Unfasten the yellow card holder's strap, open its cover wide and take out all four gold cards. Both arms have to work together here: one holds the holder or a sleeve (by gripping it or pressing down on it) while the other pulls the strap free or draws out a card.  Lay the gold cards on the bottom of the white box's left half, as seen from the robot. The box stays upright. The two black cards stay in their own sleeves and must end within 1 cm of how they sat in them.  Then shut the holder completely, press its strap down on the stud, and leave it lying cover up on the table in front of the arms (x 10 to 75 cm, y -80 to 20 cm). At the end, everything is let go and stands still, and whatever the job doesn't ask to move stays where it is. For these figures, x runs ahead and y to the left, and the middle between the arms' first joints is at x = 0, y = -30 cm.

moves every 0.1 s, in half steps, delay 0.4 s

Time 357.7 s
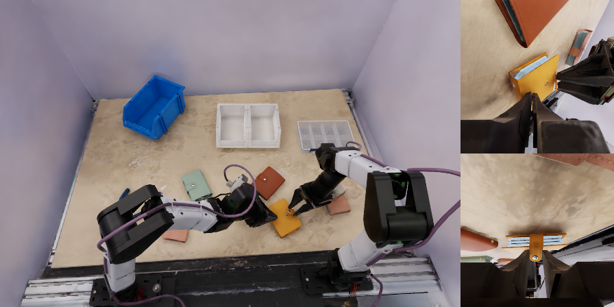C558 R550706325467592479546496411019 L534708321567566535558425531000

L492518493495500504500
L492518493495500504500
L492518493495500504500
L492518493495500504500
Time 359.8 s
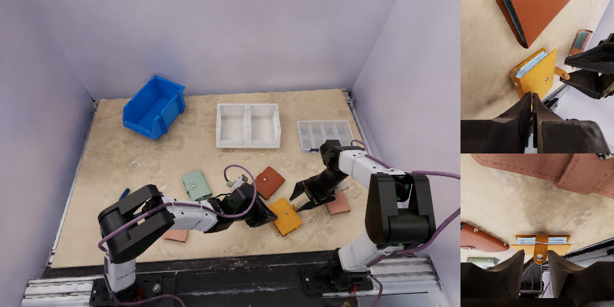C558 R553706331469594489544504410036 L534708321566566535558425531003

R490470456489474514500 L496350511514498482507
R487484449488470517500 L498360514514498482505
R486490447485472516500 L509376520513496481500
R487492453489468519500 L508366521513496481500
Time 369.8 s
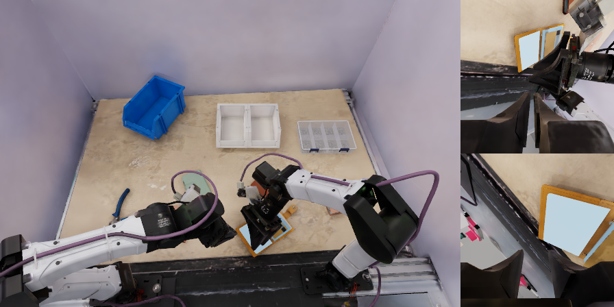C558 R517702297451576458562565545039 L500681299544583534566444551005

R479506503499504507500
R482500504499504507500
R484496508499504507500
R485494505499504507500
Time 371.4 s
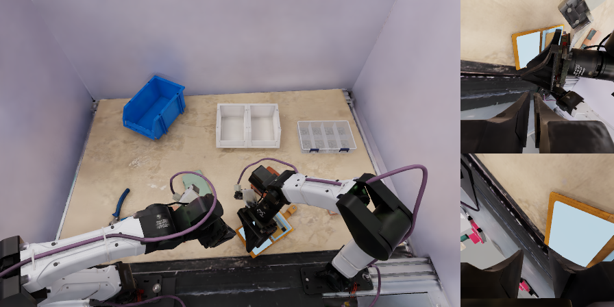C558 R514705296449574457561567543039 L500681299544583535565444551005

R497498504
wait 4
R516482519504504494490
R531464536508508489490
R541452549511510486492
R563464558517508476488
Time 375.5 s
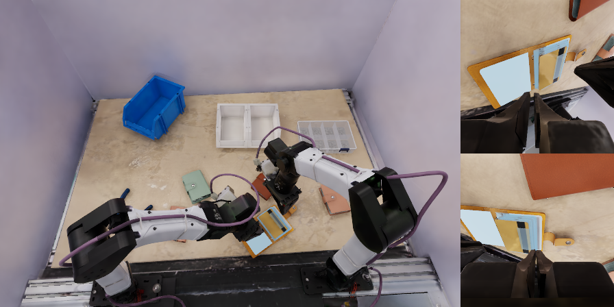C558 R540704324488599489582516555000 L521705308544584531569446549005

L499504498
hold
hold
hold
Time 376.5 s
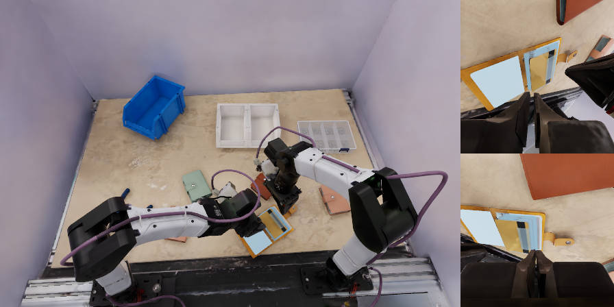C558 R540704324488599489582516555000 L523703311545583532568444548005

R499512474 L520508506
R497508479 L517506503
R499510485 L514506502
R499512489 L512506503
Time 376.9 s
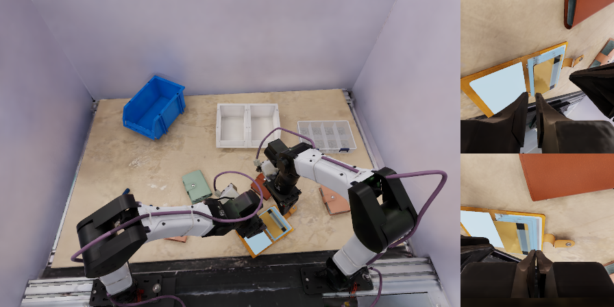C558 R540706323488599490582516556000 L524707312544584532569446549010

R501512488 L512506503
R500514487 L509504500
R500516487 L508500498
R502514486 L506496499
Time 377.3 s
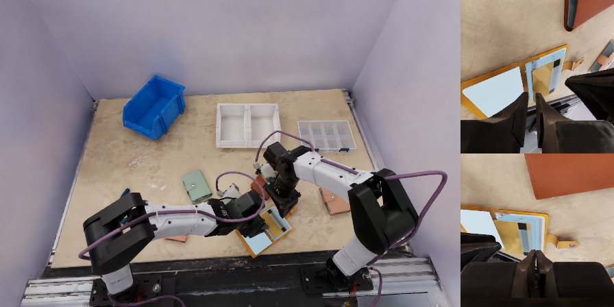C558 R539707322488599490581516556000 L525709312544584532569446548010

R502512486 L506496499
R502510486 L505496497
R502508486 L505496497
R502508486 L504496498
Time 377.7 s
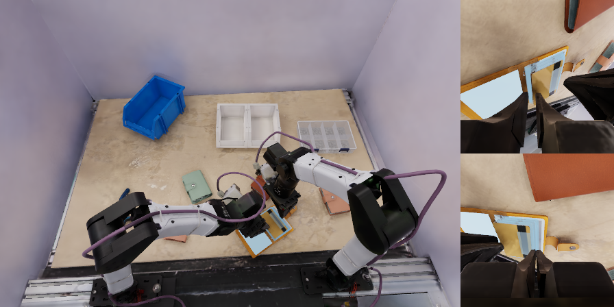C558 R539708322487599491581516556000 L526710313545584532568445548010

R502508486 L504498500
R502506486 L503498501
R500504491
hold
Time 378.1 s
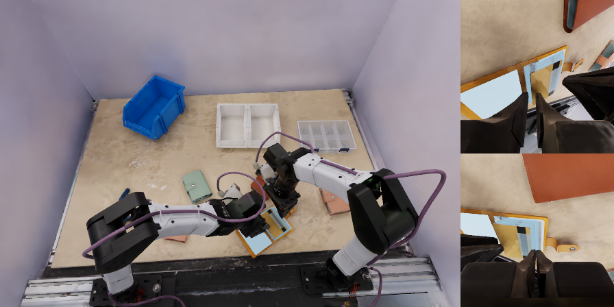C558 R539708322487599491581516556000 L526710313545583532568445548010

hold
hold
hold
R500504500
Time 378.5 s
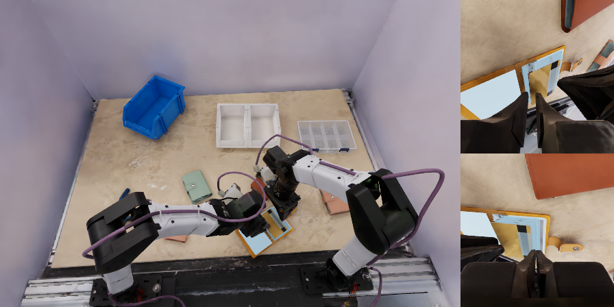C558 R540709320488599489582516555000 L527710313545583532568444548010

R501508502
R503514501
R503516501
R503514501
R504512500
R504512498
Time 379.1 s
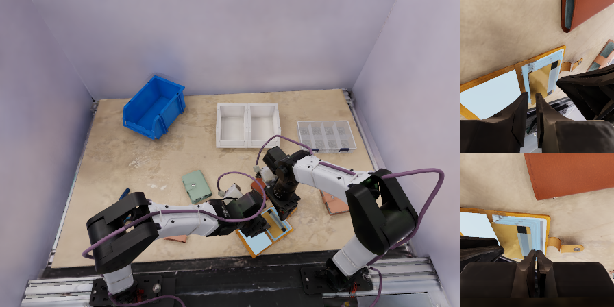C558 R539710320488599490582516555000 L527710313545583532568444548010

R504512498
R504512498
R504512498
R504512498
R504512498
R504512498
R504510498
R504510498
R504510498
R504510498
R504510498 L497504499
R504510498 L496506497
R504510498 L496508497
R504510498 L496512497
R504510498 L495516498
R504510498 L494518496
R504510498 L491516495
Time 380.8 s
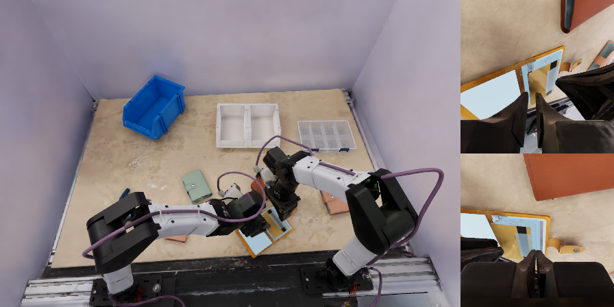C558 R540710320488599490582516555000 L527709313545583533567444548010

R504510498 L490514494
R504510498 L487514491
R504510498 L483514488
R504512498 L478514486
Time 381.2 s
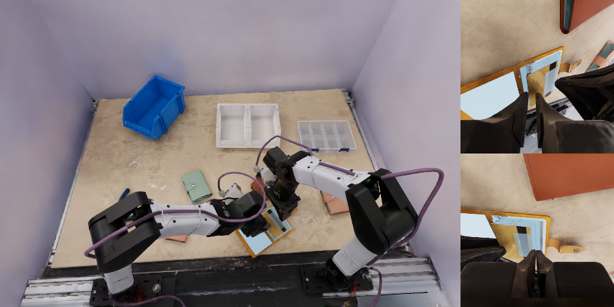C558 R540710320488599490582516555000 L527710314546582533567443548010

R504510498 L475514485
R504510498 L472514483
R504510498 L468514480498500505500
R504510498 L470512479496500506500
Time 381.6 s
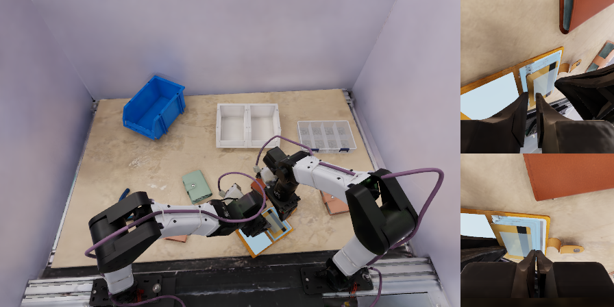C558 R540710320488599490582516555000 L528710314546582533567443548010

R504510498 L471512481497500508500
R504510498 L476500483496500506500
R504510498 L476494483498502505500
R504510498 L476494483498502505500
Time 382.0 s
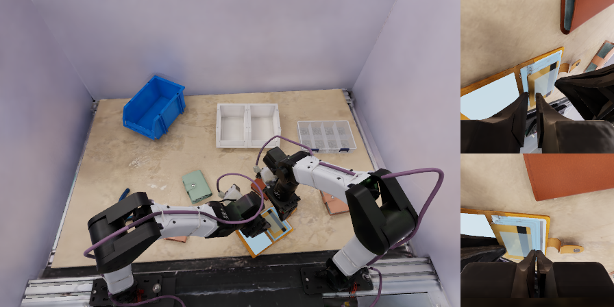C558 R540710321488599490582516555000 L527711313547581534565442548010

R504510498 L476494483498502505500
R504510498 L479494484
R504510498 L481494484
R504510498 L482494486
R504510498 L482494486
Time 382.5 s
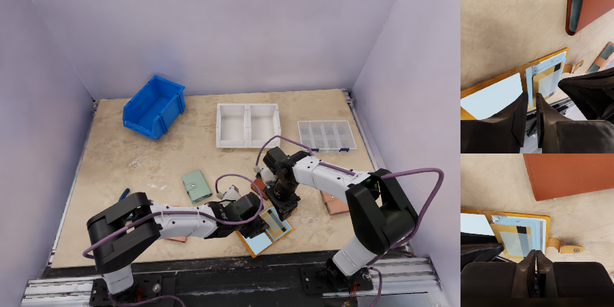C558 R540710321488599490582516555000 L526711313546582534566443549011

R504510498 L485496487
R504510498 L491496491
R504510498 L497500495
R504510498
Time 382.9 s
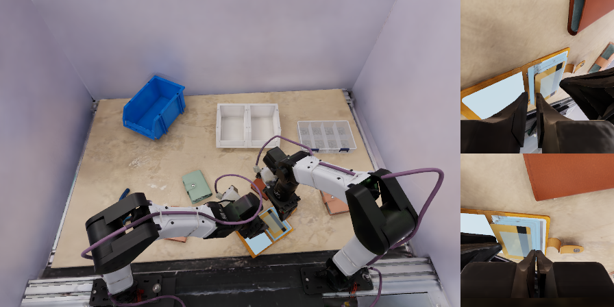C558 R540710321488599490582516555000 L525711312546583533566444549011

R504510498
R504510498
R504510498
R504510498 L507500505
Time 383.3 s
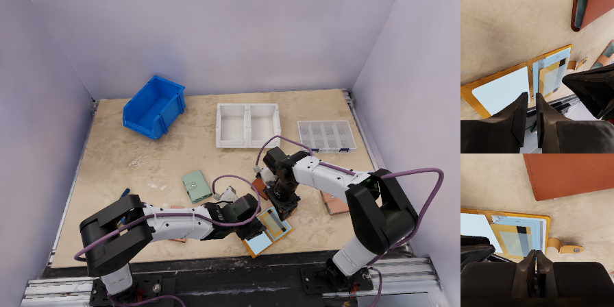C558 R540710321488599490582516555000 L523710311545583533567444549011

R504510498 L513498509
R504510498 L513498509
R504510498 L517498512
R504510498 L523500516
R504510498 L521502516
R504510498 L518508514
R504510498 L511516510
R504510498 L509520509
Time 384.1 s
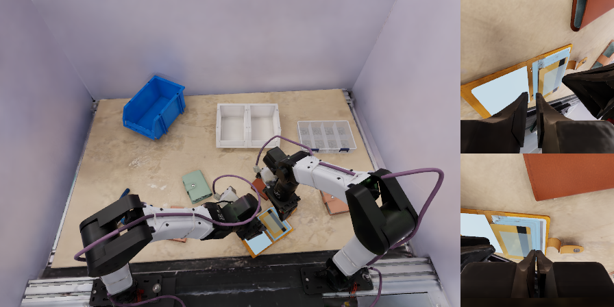C558 R540710321488599490582516555000 L524710311545583533567444549011

R504510498 L509520509
R504510498 L511516508
R504510498 L511514510
R504510498 L511512510
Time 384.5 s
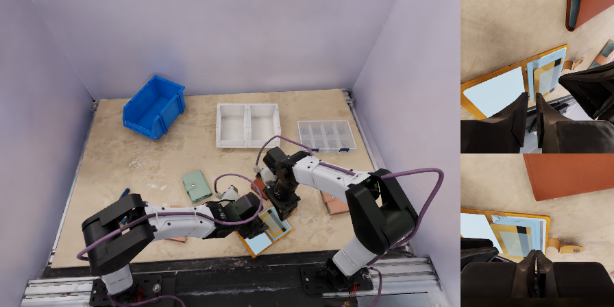C558 R540710321488599490582516555000 L525710312545583533567444549011

R504510498 L511512510
R504510498 L511510510
R504510498 L510510511
R504510498 L509508509
R504510498 L511498508
R504510498 L509498505
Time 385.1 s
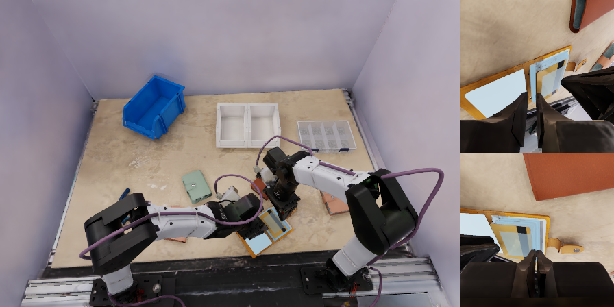C558 R540710321488599490582516555000 L525711312545583533567445549011

R504510498 L509498505
R504510498 L508498503
R504510498 L508498503
R504510498 L506498504
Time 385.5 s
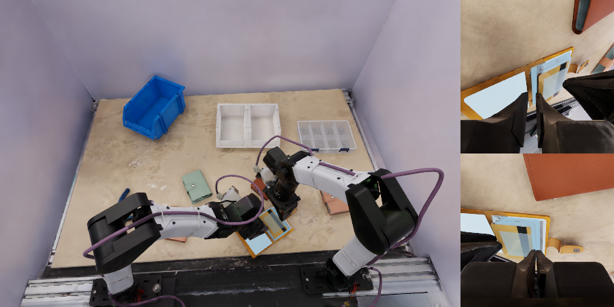C558 R540710321488599490582516555000 L525712312545583532568445549011

R504510498 L506498504
R504510498 L506498504
R504510498 L505498502
R504510498 L505498502
R504510498 L505498502
R504510498 L505498502
R504510498 L505498502
R504510498 L505498502
R504510498 L505498502
R504510498 L501496497
R504510498 L496494495
R504510498 L496486495
R504510498 L494478496
R504510498 L494478496
R504510498 L494478496
R504510498 L497478499
R504510498 L501480502
R504510498 L504480505
R504510498 L510480506
R504510498 L509482505
R504510498 L509482505
R504510498 L509484505
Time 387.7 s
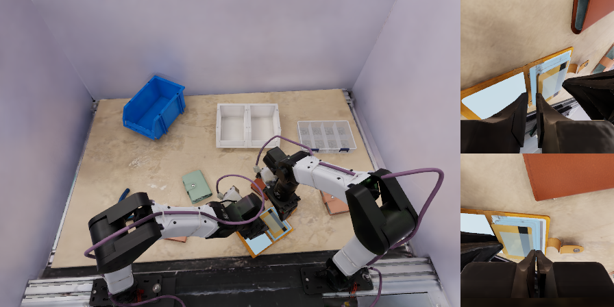C558 R540710321488599490582515555000 L526712312544584532568445549011

R504510498 L509484505
R504510498 L509484505
R504510498 L509484505
R504510498 L509484505
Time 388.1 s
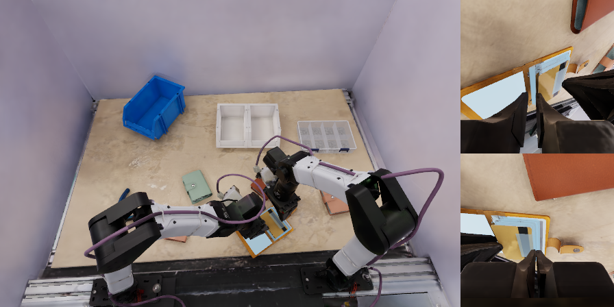C558 R540710321488599490582515555000 L526712312544584532569446549011

R504510498 L509484505
R504510498 L509486505
R504510498 L509486505
R504510498 L509486505
R504510498 L508486503
R504510498 L508488503
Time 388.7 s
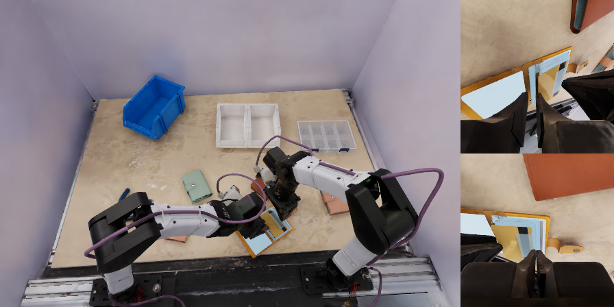C558 R540710321488599490582515555000 L526712312543584532569446549011

R504510498 L508488503
R504510498 L508488503
R504510498 L508488503
R504510498 L508488503
R504510498 L508488503
R504510498 L506490504
R504510498 L506490504
R504510498 L506492504
R504510498 L506494504
R503510496 L505498502
R501510497 L504498503
R501510497 L504500503
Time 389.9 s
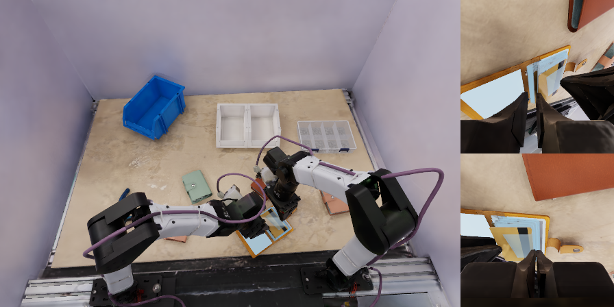C558 R540710321488599490582515555000 L526711312544584532568446549011

R501510497 L498504501
R501510497 L489512496496500506500
R501510497 L489512496497500508500
R501510497 L489512496497500508500
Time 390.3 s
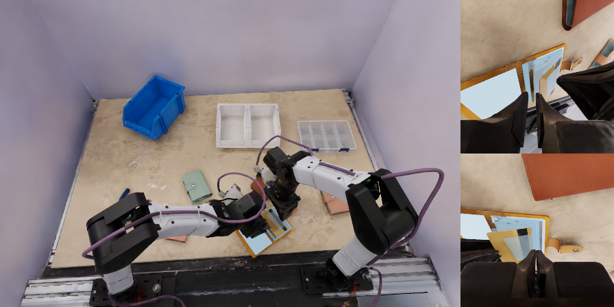C558 R540710321488599490582515555000 L527709313546582533567443548011

R501510497 L489512496496500506500
R501510497 L489512496498500505500
R501510497 L491512495498500505500
R501510497 L491512495498500505500
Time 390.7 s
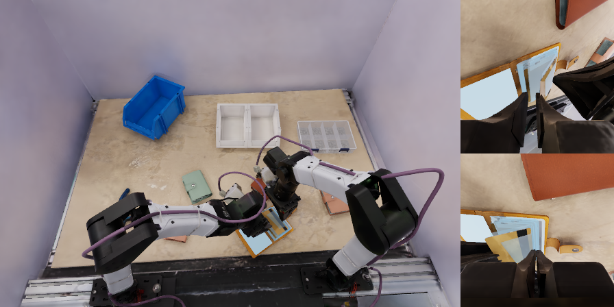C558 R540710321489599490582515555000 L528708313547582533566442548011

R501510497 L488512494
R501510497 L485512492
R501510497 L482512491
R501510497 L481512489
R501510497 L478514486
R501510497 L475514485
R501510497 L472514483
R501510497 L469514482498498505500
R501510497 L470516483498498505500
R501510497 L471520485497498508500
R501510497 L472522487497498508500
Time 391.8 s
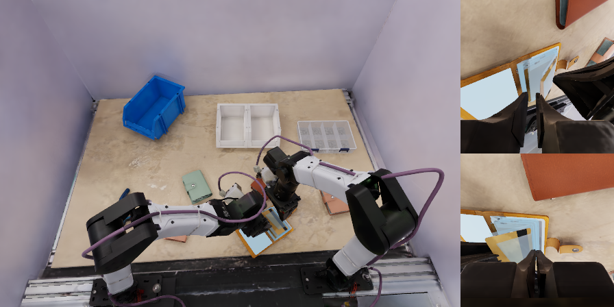C558 R540710321489599490582515555000 L528708313547582533566442548011

R501510497 L472522487495498509500
R501510497 L472522487495498509500
R501510497 L472524487495498509500
R501510497 L473522486497500508500
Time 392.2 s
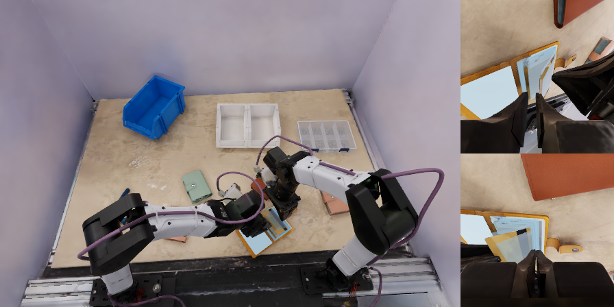C558 R540710321489599490582515555000 L527707313548581534565441548011

R501510497 L480520490497500508500
R501510497 L486514493498500505500
R501510497 L494506496
R501510497 L496506497
R501510497 L496504497
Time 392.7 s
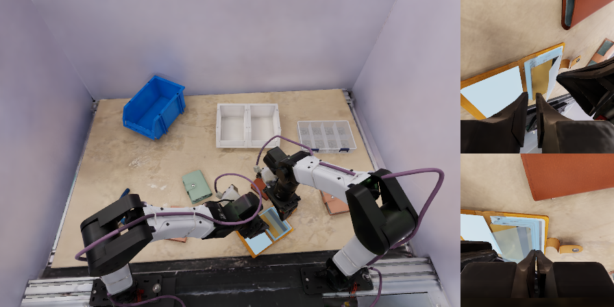C558 R540710321489599490582515555000 L525709312547582533566443549011

R501510497 L496504497
R501510497 L496504497
R501510497 L496504497
R501510497 L497504499
R501510497 L499502498
R501510497
R501510497
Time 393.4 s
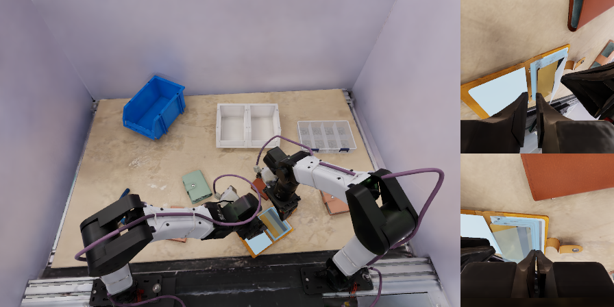C558 R540710321489599490582515555000 L524710312545583533567444549011

R501510497 L505498502
R501510497 L510496506503500496500
R501510497 L513492509505500496500
R501510497 L519492513505500496500
R501510497 L523494516504500494500
R501510497 L526492517504500494500
R501510497 L525494515504500494500
R501510497 L525494515504502494500
R501510497 L522496514504500494500
R501510497 L522496514
R501510497 L521498512
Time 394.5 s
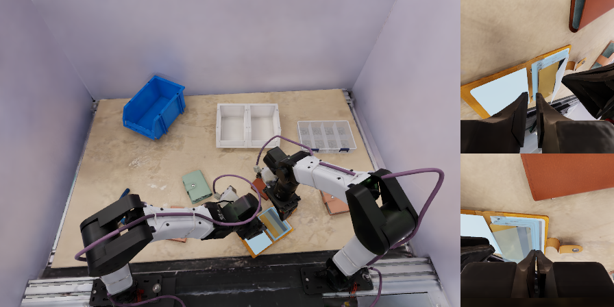C558 R540710321489599490582515555000 L524710312545583533567444549011

R501510497 L517498512
R501510497 L512500507
R501510497 L506500504
R501510497
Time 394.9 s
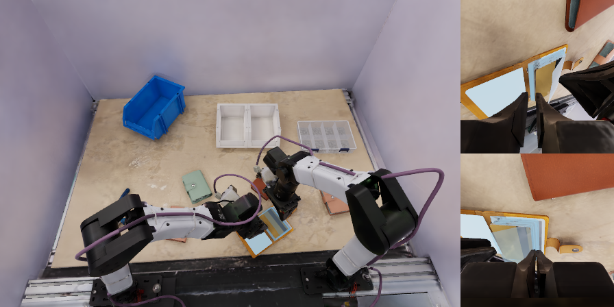C558 R540710321489599490582515555000 L525709312546582534566443549011

R501510497
R501510497
R501510497
R501510497
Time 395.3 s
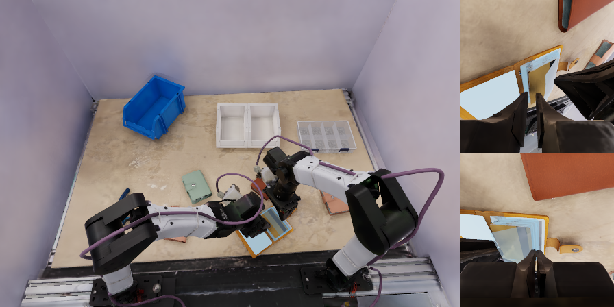C558 R540710321489599490582515555000 L527709313548581535565441548011

R501510497
R501510497
R501510497 L497506499
R501510497 L496512497
R501510497 L496514497
R501510497 L496514497
R501510497 L494516496
R501510497 L492516497
R501510497 L491516495
R501510497 L489516496
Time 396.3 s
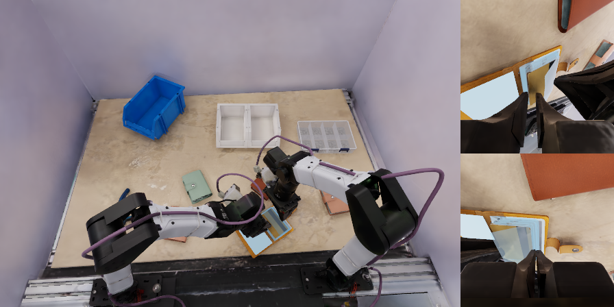C558 R540710321489599490582515555000 L528710314548581535565441548011

R501510497 L487514491
R501510497 L484514490
R501510497 L481514487
R501510497 L476514487
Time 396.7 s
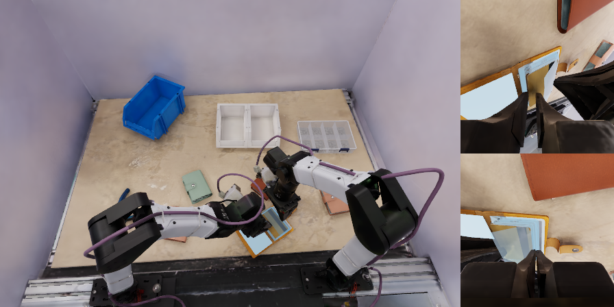C558 R540710321489599490582515555000 L528710314548580535564440548011

R501510497 L473514484
R501510497 L470514483498500505500
R501510497 L466514481496500506500
R501510497 L465514479497500508500
R501510497 L468510480496500506500
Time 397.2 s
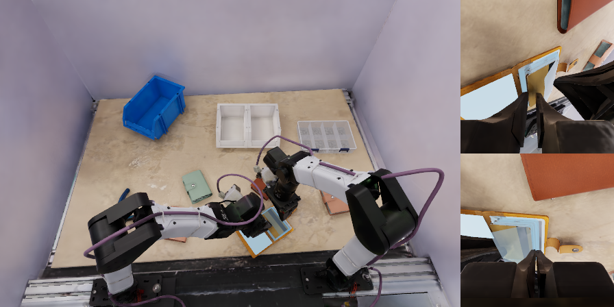C558 R540710321489599490582515555000 L528710314549579536564439547011

R501510497 L472506483496500506500
R501510497 L474506483496500506500
R501510497 L475506485496500506500
R501510497 L475506485496500506500
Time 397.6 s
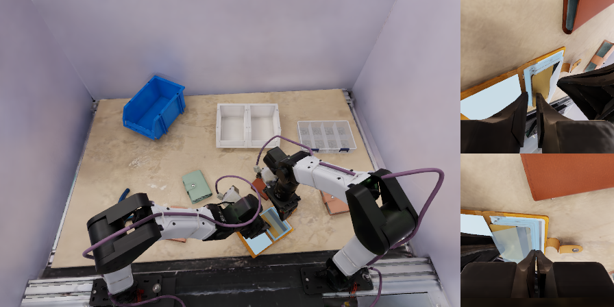C558 R540710321489599490582515555000 L527711313549579536564439547011

R501510497 L475506485496500506500
R501510497 L478504486498500505500
R501510497 L486504489
R501510497 L495500494
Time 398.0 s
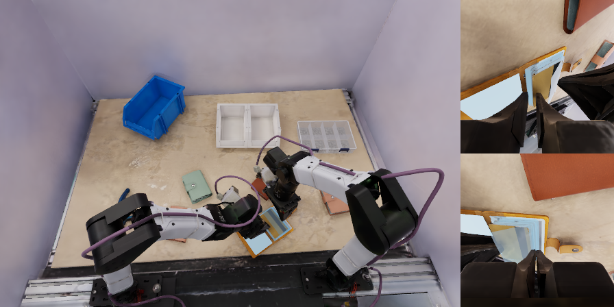C558 R540710321489599490582515555000 L526711313549580536564439547011

R501510497
R501510497
R501510497
R501510497
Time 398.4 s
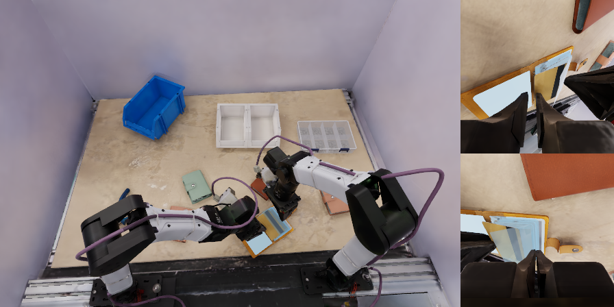C558 R540710321489599490582515555000 L523712311547581535565441548011

R501510497
R501510497 L500494500504500494500
R501510497 L500488500509500487500
R501510497 L503488501517500474500
R501510497 L510490506524500466500
R501510497 L517490512529500459500
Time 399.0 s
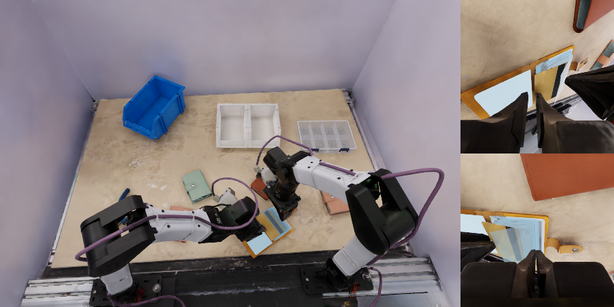C558 R540710321489599490582515555000 L523712311547581535566441548011

R501510497 L520490515533500458500
R501510497 L519490516525500468500
R501510497 L520490515518502478500
R501510497 L521492516512502488500
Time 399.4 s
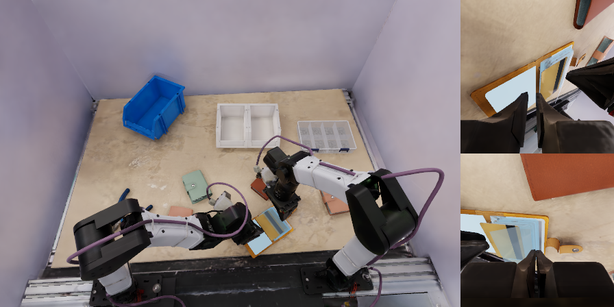C558 R540710321489599490582515555000 L522712310554574539560433544011

R501510497 L521492516509502491500
R501510497 L522496518508502494500
R501510497 L522498518506500495500
R501510497 L522496518506500495500
